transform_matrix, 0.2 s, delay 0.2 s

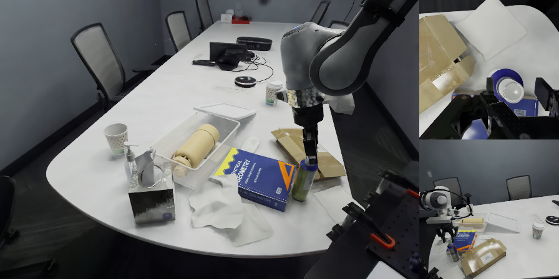R 369 -7 177, -30 -17 -94, -50 86 0, 53. Camera 142 573 606, 63 -53 -57, -63 -77 2
matrix: -0.810 -0.502 -0.303 0.369 -0.471 0.865 -0.174 -0.007 0.350 0.002 -0.937 0.177; gripper: 0.053

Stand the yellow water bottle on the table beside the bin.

matrix: -0.811 -0.503 -0.299 0.374 -0.471 0.864 -0.178 -0.008 0.348 -0.003 -0.937 0.183; gripper: 0.056
